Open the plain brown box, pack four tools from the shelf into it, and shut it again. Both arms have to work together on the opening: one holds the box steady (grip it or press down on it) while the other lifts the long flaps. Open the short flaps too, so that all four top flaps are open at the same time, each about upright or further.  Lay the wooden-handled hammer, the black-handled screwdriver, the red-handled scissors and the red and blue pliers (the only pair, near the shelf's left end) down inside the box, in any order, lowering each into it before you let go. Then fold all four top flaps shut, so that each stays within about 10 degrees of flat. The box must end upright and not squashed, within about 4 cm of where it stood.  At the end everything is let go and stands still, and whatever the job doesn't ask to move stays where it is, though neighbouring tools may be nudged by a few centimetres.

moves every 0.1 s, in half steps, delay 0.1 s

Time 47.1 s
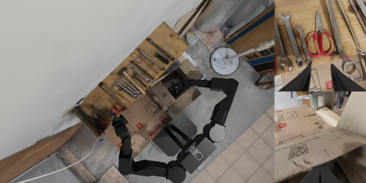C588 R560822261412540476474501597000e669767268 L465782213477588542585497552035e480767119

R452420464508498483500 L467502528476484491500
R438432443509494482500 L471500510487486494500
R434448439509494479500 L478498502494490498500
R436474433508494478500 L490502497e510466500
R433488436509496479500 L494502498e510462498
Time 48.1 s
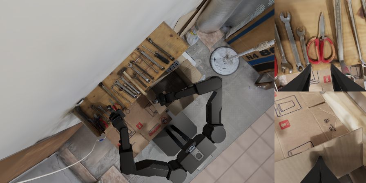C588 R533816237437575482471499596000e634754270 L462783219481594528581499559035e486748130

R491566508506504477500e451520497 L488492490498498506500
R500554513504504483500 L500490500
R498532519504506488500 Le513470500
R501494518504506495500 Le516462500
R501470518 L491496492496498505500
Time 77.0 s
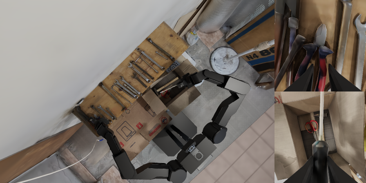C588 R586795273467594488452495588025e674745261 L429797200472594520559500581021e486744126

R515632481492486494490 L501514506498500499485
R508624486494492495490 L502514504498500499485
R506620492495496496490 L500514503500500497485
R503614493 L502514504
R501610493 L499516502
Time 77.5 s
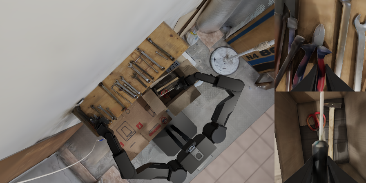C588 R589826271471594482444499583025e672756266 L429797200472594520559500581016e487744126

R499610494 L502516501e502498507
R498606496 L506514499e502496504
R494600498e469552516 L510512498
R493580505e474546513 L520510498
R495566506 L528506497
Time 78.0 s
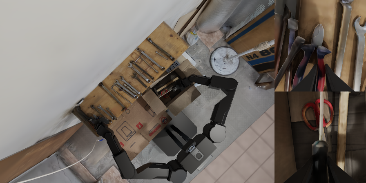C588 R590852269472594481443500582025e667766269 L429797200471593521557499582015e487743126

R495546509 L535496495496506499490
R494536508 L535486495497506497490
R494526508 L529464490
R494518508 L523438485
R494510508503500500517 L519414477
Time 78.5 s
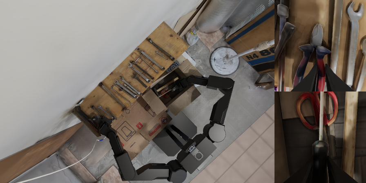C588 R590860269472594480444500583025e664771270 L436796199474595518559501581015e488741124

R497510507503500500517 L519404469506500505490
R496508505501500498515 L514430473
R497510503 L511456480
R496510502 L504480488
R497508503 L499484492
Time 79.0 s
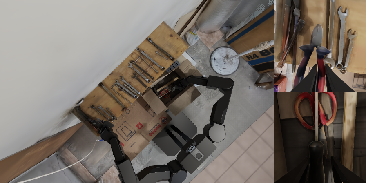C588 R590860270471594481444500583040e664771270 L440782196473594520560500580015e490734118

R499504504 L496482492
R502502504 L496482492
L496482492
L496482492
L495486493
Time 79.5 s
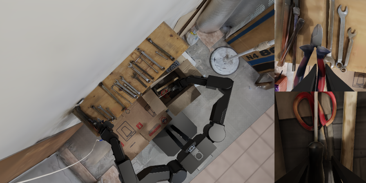C588 R589861270471594481444500583040e664771270 L441782195473594520560500580015e490734118

L497494497
hold
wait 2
R502492501 L519500508500504500490
R502480501 L540500517500510500490
R497446500 L584502539500524500490
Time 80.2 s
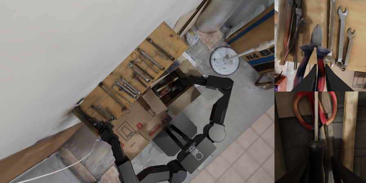C588 R590861270473595482444500583040e664771270 L442781195473594520560500580015e490733117

R493412499 L615504554503534500490
R489376501501500508500 L645504568503542497490
R492362491499498507500 L653504571501544498490
R492356488501496508500 L655502576502546501490
R489354488501496508500 L661502578503548500490
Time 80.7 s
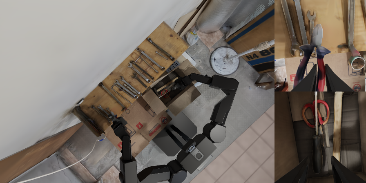C588 R590840272475595481446502584040e669763268 L468783207479594528579500561015e491732118

R500364490501498508500 L657506572501546498490
R511376493501500511500 L654510567501544498490
R544414497498512519460 L655516568500544497490
R570446502496520527460 L657520567497544497490e509518584
R604478504491528534474 L655522568498542499490e513524592
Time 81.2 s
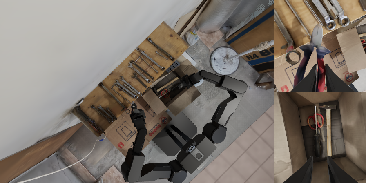C588 R594813273466592483451498587015e681756261 L503782223489592536596500530015e495729130

R610486506493532538495 L655520568501544496490
R615492507493532538500 L654516564500544497490
R612494505493530538500 L651512565500540497490
R609494511491534537500 L644524564500542497490
R613494516493536538500 L632536565501542496490e538544597
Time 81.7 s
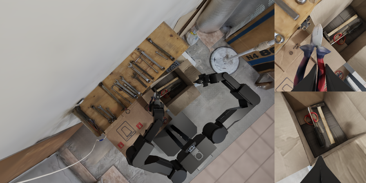C588 R622813278436576490479496598000e711768240 L539785239502592539600501493015e502732152

R609494524494536536500 L606562562501544496490e525566590
R604496524492536535500 L597580558498548493490
R573498518494524523500 L580594554497544495490
R551502510496516515500 L571600555500544497490
R519496505498508512500 L553612543497532497490
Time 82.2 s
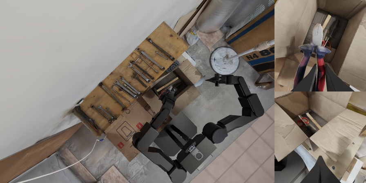C588 R646813282419558505506499600000e724777220 L564799252519591537587502450015e509745171

R501494498499502507500 L539616531495520496490
R497496495 L520618516497510497490e508590535
R497496495 L509620508e501594524
R497496495 L512624497493500492490
R498496493 L511620496495500496490
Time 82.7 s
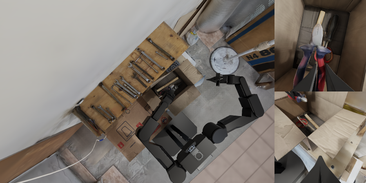C588 R647813283418556507508500600000e725778219 L569826258524591534579502439015e513763180

R499496494 L511612499
R497496495 L517608495
R495496496 L515590497e512574510
R497498497 L514574496e511566506
L517550498497500495490
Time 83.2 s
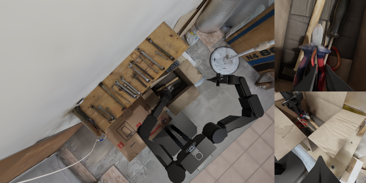C588 R648813283417555507508500600000e725778219 L569850257523591533579502439015e514778183

L516534503
L515520504
L516518500
L517516495497502497517
L518514497497502497517e504526501
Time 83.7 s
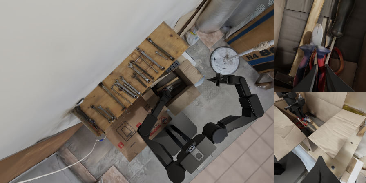C588 R648813283417555507508500600000e725778219 L568855258524591533579502439016e515782183

L517512498498500496515e504526501
L522512498496500492500
L517496495
L512476497
L511438499
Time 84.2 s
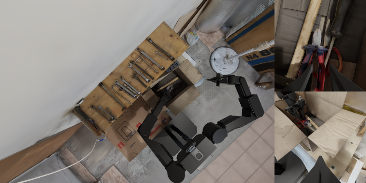C588 R648813283417555507508500600000e725778219 L569856257524592531579500439031e515783183

L506402502
L503370505506502499500e480448487
L500364503e480448484
L500366500
L494364501
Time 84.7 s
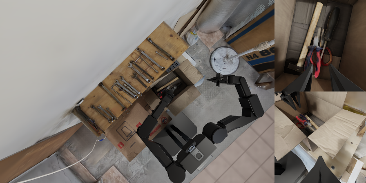C588 R648813283417555507508500600000e725778219 L571832257525592530579499438031e511774181

L477386484512500494469
L459414465518500491469
L426462426521500483483
L416488407526500477500e388560364
L407508389528502474500e390586340
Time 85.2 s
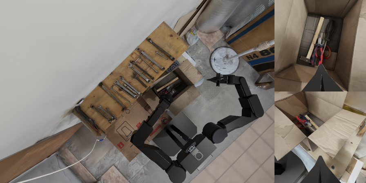C588 R648813283417555507508500600000e725778219 L561810250532584543579502439000e500766166

L415522386528502471500
L412516386530502475500
L410510389530500475500
L416514404525498479500
L424516416521498483500
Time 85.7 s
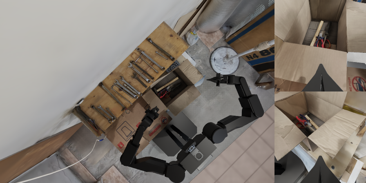C588 R648813283417555507508500600000e725778219 L539812225550559563578500438000e481782127

L453508447513498490500e501532416
L473506470504496495500e502524453
L492502488
L497500495
L499502494
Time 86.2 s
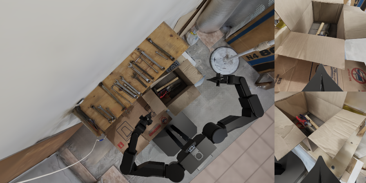C588 R648813283417555507508500600000e725778219 L530814215553550568579499439000e480787110

L498502496
L498502496
L498502496
L498502496
L498502496
hold
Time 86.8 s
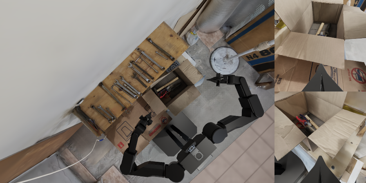C588 R648813283417555507508500600000e725778218 L530814215553550568579500439000e480788110

hold
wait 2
R500514500502508504500 L502514501504502498500
R502528501504516511500 L502528501507502495500
R508562496503530518500 L501562506509502489500
R507582498504544527500 L494582511513500487500
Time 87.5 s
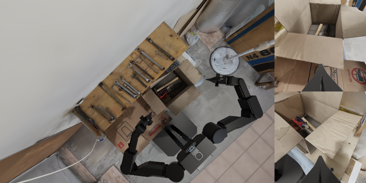C588 R647816285415549516517498598000e726783215 L532817215556546569577502436000e481791109

R489582494504536524500 L502590520507500485500
R470572496502526520500 L513582526507500488500
R447548511502512510500 L533552539508502491500
R436534516 L541538538501502493500
R452516515e430662495 L535504533
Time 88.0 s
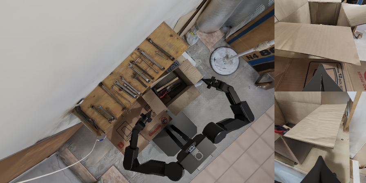C588 R642833287416538538541499591000e725803206 L534834219560535572577501436000e484803111

R466484529503508515500 L527484524e506512528
R497476516 L519456515e500496516
R507448511498502499500 L522426518
R500424500501496493500e515462523 L534410522
R489404491503490490500e521444532 L539396531506504502500
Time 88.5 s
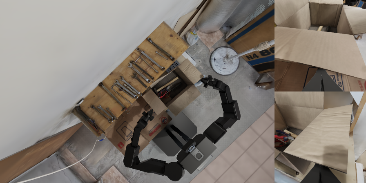C588 R636828289414535538542503591000e716821208 L538829223559537572578498437000e484804117

R470412476503482484500 L551402539502506504500
R459426467498474478500 L557412544498506506500
R443444459498466473500 L567428554495506509500
R434462457501464470500 L575440557494506511500
R425488456498466470500e493362579 L583464559492506509500e526482605
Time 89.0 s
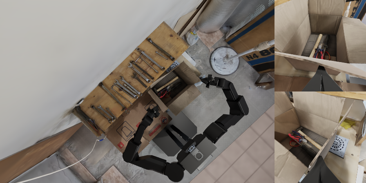C588 R626808283415548520523500597000e719802221 L547811233556543570578500438000e484797131

R419510453495470471500e480356582 L585484560490506510500e533488606
R425538456495478471500 L582510558488504508500
R426542464500486484500 L570526559488502511500
R447568467498492486500 L555554547487502513500
R463584470497494488500 L544568538487502513500
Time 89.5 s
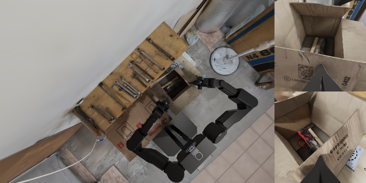C588 R607811275421561506506499600000e714777238 L565812246554554565577500436000e492796152

R480578477498496493500 L525574523487500510500
R495574478496496492500 L514572511487500510500
R503560487498498493500 L506556499489500507500
R504550488498498493500 L501538496492500504500
R504524501 L491502480
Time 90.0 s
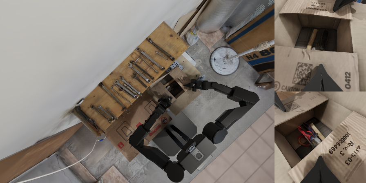C588 R602825272422563504505499600000e708768244 L569825249550563560576501435000e495797158

R506504512 L479480462
R506478538 L468464431
R508458560 L464456414e457496419
R505440583507506501500 L476468393e460506406
R504434585506506502500 L490484382
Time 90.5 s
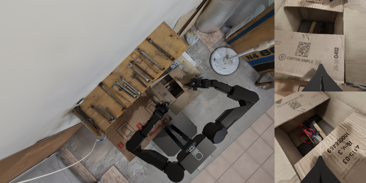C588 R603823274424565499501502600000e706767246 L562821235548565559577501437000e489797146

R497434580505502497500 L511512375506508492500
R492432581506500492500 L519516384513510487500
R480426576507496488500 L540524409522516476500
R475424572508492483500e445474540 L554528430531520468500
R471422571508492481500e437478544 L561538469523516472500
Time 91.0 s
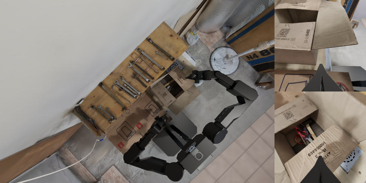C588 R601808287430571496496501600000e698760251 L565823210560548563572502430000e485805123

R469432567502492481500 L561540498513510480500
R461440574505494484500 L563534527507508488500
R458446574506498487500 L567538541498504493500e539558567
R450460575506502492500 L549518534e529540557
R443476577507506495500 L538494520
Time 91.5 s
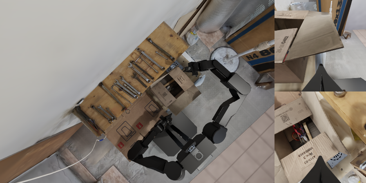C588 R592794299443582491485500599000e680753261 L579830211569534564567501426000e491818124

R443496575505508497500 L514456511499500502500
R442510572504508498500 L506426505499500502500
R460522560503508497500 L494394521502494507500
R468522549503508497500 L482394535497486510500
R487526533 L475410557492478514500
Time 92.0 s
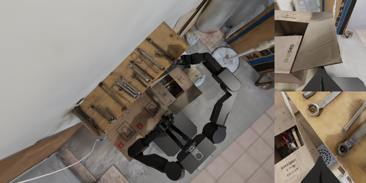C588 R578792312444583496486496599000e662748266 L578820215563542565573497431000e492816133

R497534520 L469426570489474517500
R503536512 L476454584485476516500e517452591
R502538510 L474474597483474515500e524456591
R502538507 L486504607484478510500
R503538505 L496520607487484510500
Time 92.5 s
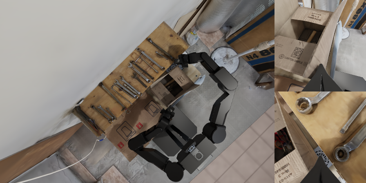C588 R576799314445583497487495599000e658750268 L570810233541558570586499450000e494805151

R508532496 L512548597489490507500
R512526489 L522560587493494505500
R528524461 L526564567495496503500
R539524442 L529564554
R545530421497496500500 L527564537
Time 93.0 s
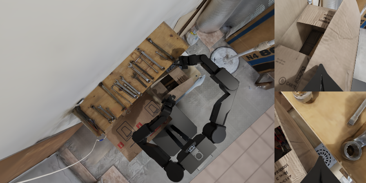C588 R579805311445583498490495599000e664753267 L573819252534563570590501456000e502804165

R542532416497498503500 L525560530
R521544409495498509500e573536479 L521546522
R504550408493498512500 L520536516
R483564412492496514500 L509506502
R474566420494494513500 L497488488
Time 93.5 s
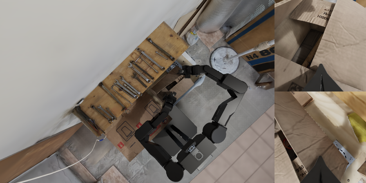C588 R585814294438578497493498600000e681759263 L576827258534563570590500457000e506807168

R476564437496496512500 L477466458500500500500
R480560451497496507500 L459450436504498498500
R488556464496498505500 L438450414510494498500
R488554470497498503500 L441458401512496497500
R495538478 L445468389514498496500
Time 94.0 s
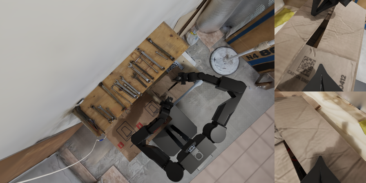C588 R578824284428570496493498600000e681763263 L567820245532561573592500460000e498807156

R498522480498498499500 L444478388511496493500e455526374
R514484498 L452480403509496495500e468522387
R534462509499498502500 L461478420511498496500
R572444535500506510500 L480484451507500498500
R604442553503512515500 L488492473
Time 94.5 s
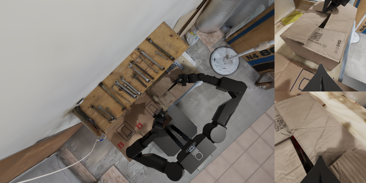C588 R582824280428569491488501599000e684764261 L553815222530554579593501464000e488810131

R631456564502516517500 L502498491
R641464567503518518500 L505498497
R641470570505518517500 L504500501
R638472567502518517500 L504500501
R603478560503516512500 L504500501
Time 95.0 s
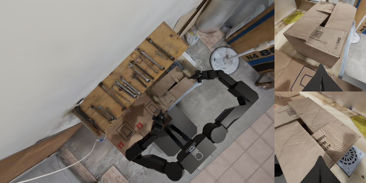C588 R612815288418557493493502600000e705766247 L552815220530553579593501464000e487810127

R575484550505516507500 L504500501
R540488530503508503500
R518490522504506501500
R511492519503506500500
R509494515
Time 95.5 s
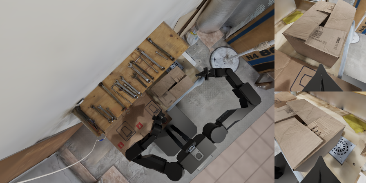C588 R623813293416554498498501600000e710767241 L552815220530553579593500464000e487810127

R509492515
R509492515
R508496512
R505498507
R503500503
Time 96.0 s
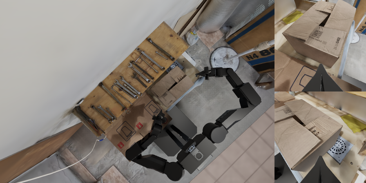C588 R624812294415553499499500600000e710767241 L552815220531553579593500464000e487810127

hold
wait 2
R502492501500500500540 L498492496500500500540
R503486503500500500540 L497486495500500500540
R506468505500500503540 L490468490502500501540
R506458505502500501540 L490452484503500503540
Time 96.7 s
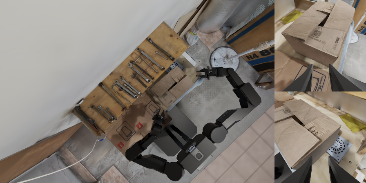C588 R625810295416554500500500600036e711767241 L553814219532554578593498463036e487809127

R508448509503502503540 L483440483505498504540
R509446505500500503540 L482442481503498503540
R509450505500500503526 L481442482505498504527
R508452506502500501512 L481444482505500504513
R505464504 L484456487
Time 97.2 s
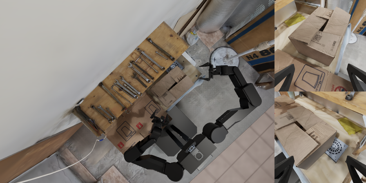C588 R627799296416554500500501600097e712767239 L550802216532554578593498463098e485804125

R502474504 L486470492
R499488502 L493484492
R497494500 L494490495
R496496499 L495494496
R494498498 L495494496
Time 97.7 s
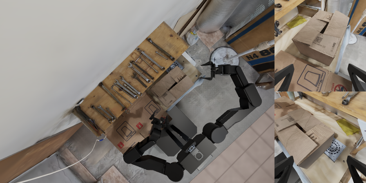C588 R628795297416554501501500600098e712767239 L549798214532553579593499463099e484801124

R494496498 L495494496
R494498498 L495494496
R497498497 L496494499
hold
hold
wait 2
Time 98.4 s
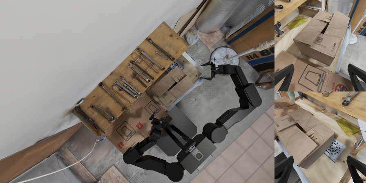C588 R628794297416554501501500600098e712767239 L548797214531553579593500464099e484800124

hold
hold
hold
hold
hold
